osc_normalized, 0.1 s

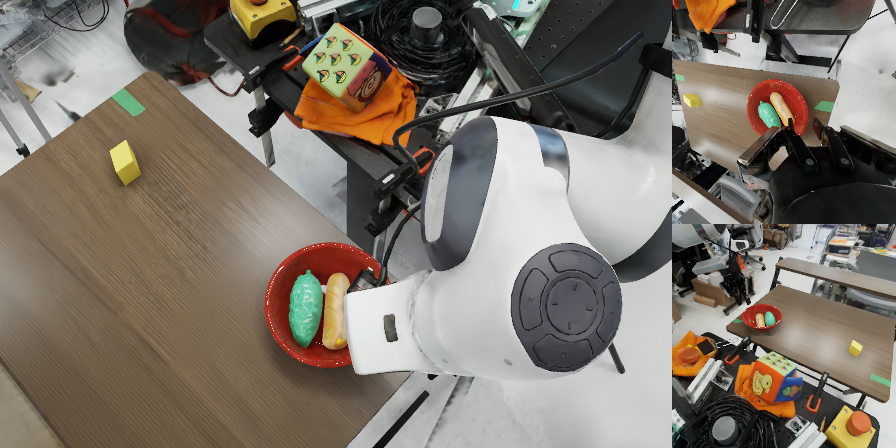R 484 277 56, 0 -34 -94, -20 92 -34, 40. Camera 639 383 686, -29 -33 -90, -73 68 -2

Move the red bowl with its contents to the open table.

[0.005, 0.014, -0.005, -0.013, -0.007, -0.026, 0.11]
